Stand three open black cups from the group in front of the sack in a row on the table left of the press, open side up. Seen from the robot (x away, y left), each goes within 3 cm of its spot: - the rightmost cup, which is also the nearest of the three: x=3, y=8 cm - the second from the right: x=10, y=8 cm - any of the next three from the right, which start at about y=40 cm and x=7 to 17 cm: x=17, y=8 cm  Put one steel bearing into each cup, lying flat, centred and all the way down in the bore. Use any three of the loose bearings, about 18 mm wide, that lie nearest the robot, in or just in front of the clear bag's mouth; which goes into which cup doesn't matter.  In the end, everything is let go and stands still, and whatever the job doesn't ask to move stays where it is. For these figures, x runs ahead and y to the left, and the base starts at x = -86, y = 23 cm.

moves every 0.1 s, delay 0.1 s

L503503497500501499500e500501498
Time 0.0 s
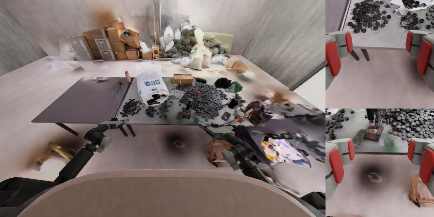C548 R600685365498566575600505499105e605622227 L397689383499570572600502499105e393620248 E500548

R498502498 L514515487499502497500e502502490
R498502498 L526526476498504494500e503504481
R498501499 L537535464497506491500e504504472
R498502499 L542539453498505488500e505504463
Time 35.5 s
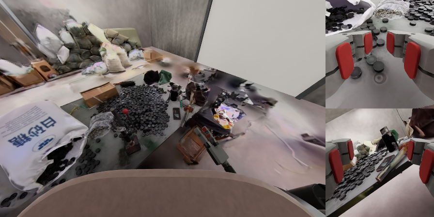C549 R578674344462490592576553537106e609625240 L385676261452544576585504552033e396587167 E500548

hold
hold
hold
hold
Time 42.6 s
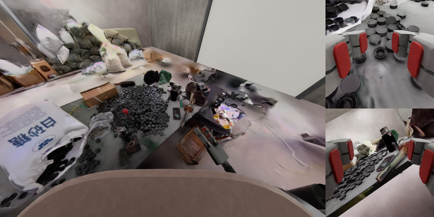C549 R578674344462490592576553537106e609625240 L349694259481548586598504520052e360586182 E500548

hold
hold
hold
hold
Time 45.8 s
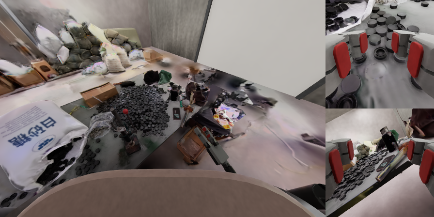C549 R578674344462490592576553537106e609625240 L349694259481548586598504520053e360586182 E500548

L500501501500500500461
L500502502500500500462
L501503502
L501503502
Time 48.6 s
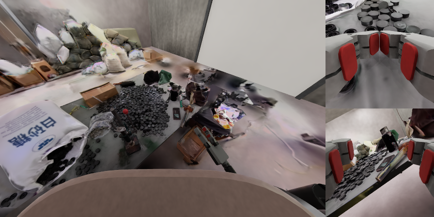C549 R578674344462490592576553537106e609625240 L358700247481549585598504519013e371594180 E500548

L505501492
L506500491
L506501491
L505501494
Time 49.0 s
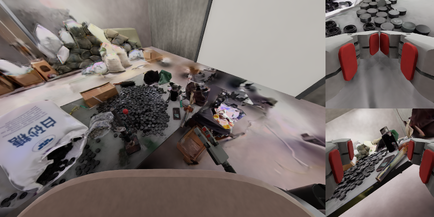C549 R578674344462490592576553537106e609625240 L360700243481549585598504519013e374595179 E500548

L504501496
L502500496
L502500497
L502501497
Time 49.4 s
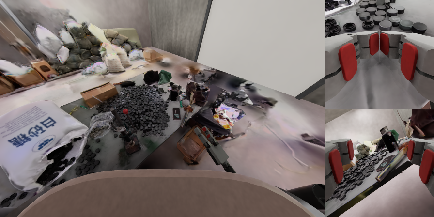C549 R578674344462490592576553537106e609625240 L361700241481549585598504520013e376596179 E500548

L502501497
L501496499
L500492500
L500489498500500500539
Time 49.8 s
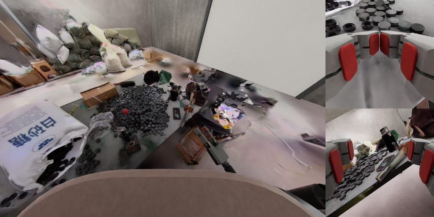C549 R578674344462490592576553537106e609625240 L362699241481548586598503520013e376595178 E500548

L500487498500500500539
L500492498500500500512
L500498497
L501500497
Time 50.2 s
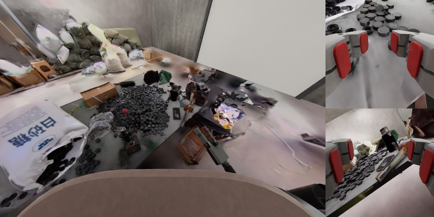C549 R578674344462490592576553537106e609625240 L363695240481548586598503520050e374591176 E500548

L501500498
hold
L500500499
L501499497
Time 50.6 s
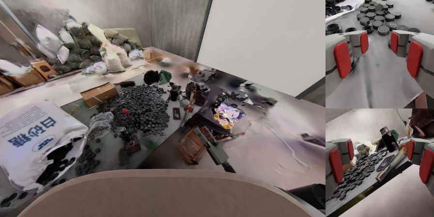C549 R578674344462490592576553537106e609625240 L363695239481548586598504519050e374591176 E500548

L501499497
L500500498
hold
hold
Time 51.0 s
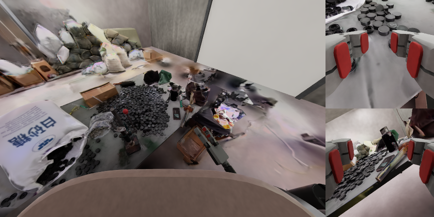C549 R578674344462490592576553537106e609625240 L362694238481548586598504519049e374591176 E500548

hold
hold
hold
hold
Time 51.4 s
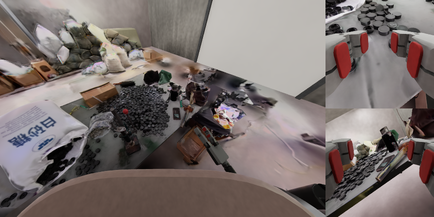C549 R578674344462490592576553537106e609625240 L362694238481548586598504519049e374591176 E500548

hold
hold
hold
hold
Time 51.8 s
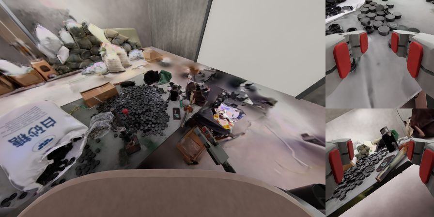C549 R578674344462490592576553537106e609625240 L362694238481548586598504520050e374591176 E500548

hold
hold
hold
hold
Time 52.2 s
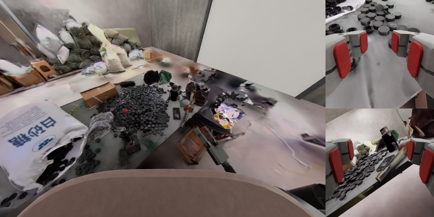C549 R578674344462490592576553537106e609625240 L362694238481548586598504520050e374591176 E500548

hold
hold
hold
hold
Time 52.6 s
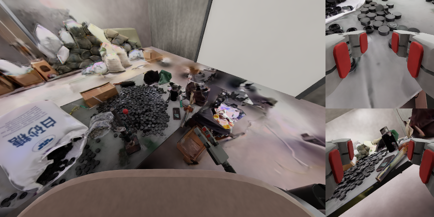C549 R578674344462490592576553537106e609625240 L362694238481548586598504520051e374591176 E500548

hold
L500500500500500500505
hold
hold
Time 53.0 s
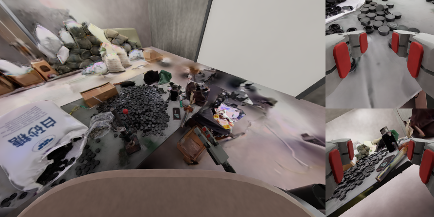C549 R578674344462490592576553537106e609625240 L362694238481548586598504520051e374591176 E500548

hold
hold
hold
hold
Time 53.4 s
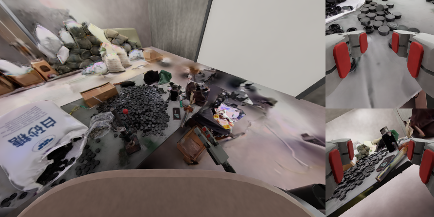C549 R578674344462490592576553537106e609625240 L362694238481548585598504520052e374591176 E500548

hold
hold
hold
hold
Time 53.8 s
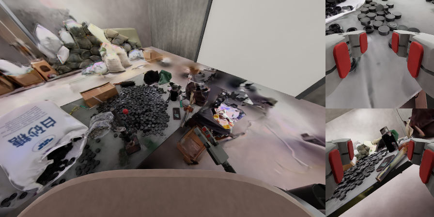C549 R578674344462490592576553537106e609625240 L362694238481548585598504520052e374591176 E500548

hold
hold
hold
hold
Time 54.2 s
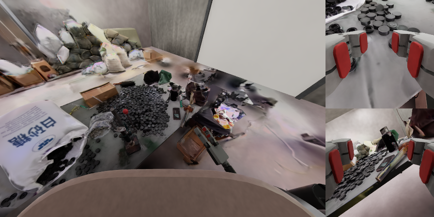C549 R578674344462490592576553537106e609625240 L362694238481548585598504520053e374591176 E500548

hold
hold
hold
hold
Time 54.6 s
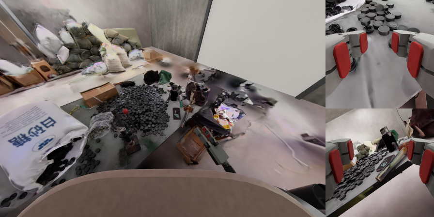C549 R578674344462490592576553537106e609625240 L362694238481548585598504520052e374591176 E500548

hold
hold
hold
hold
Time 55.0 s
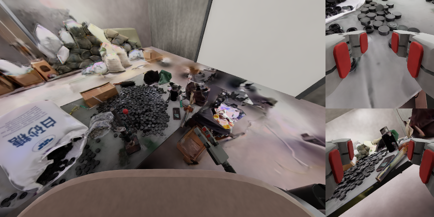C549 R578674344462490592576553537106e609625240 L362694238481548585598504520052e374591176 E500548

hold
hold
hold
hold
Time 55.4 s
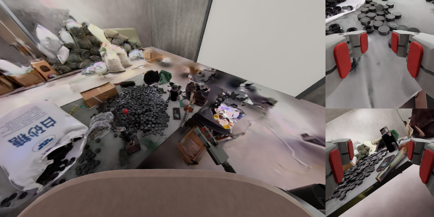C549 R578674344462490592576553537106e609625240 L362694238481548585598504520052e374591176 E500548

hold
hold
hold
hold
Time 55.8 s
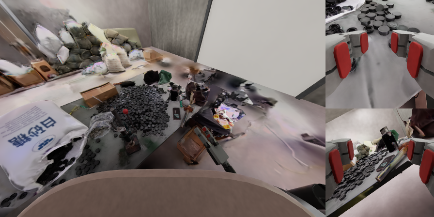C549 R578674344462490592576553537106e609625240 L362694238481548585598504520051e374591176 E500548

hold
hold
hold
hold
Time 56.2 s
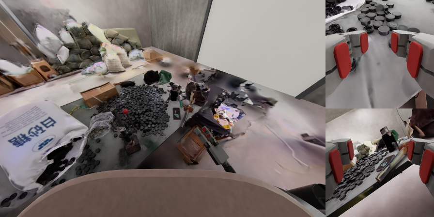C549 R578674344462490592576553537106e609625240 L362694238481548585598504520051e374591176 E500548

hold
hold
hold
hold
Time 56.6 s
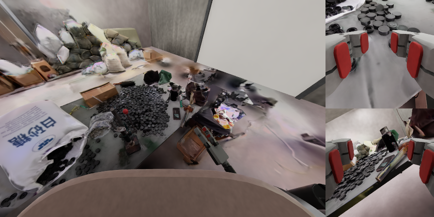C549 R578674344462490592576553537106e609625240 L362694238481548585598504520051e374591176 E500548

hold
hold
hold
hold
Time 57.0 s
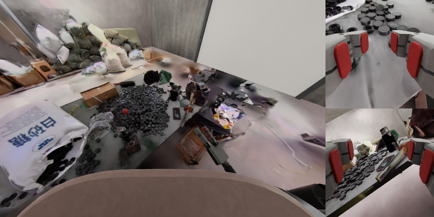C549 R578674344462490592576553537106e609625240 L362694238481548585598504520050e374591176 E500548

hold
hold
hold
hold
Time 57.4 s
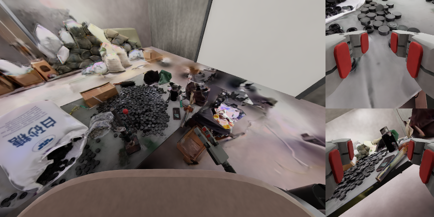C549 R578674344462490592576553537106e609625240 L362694238481548585598504520050e374591176 E500548

hold
hold
hold
hold
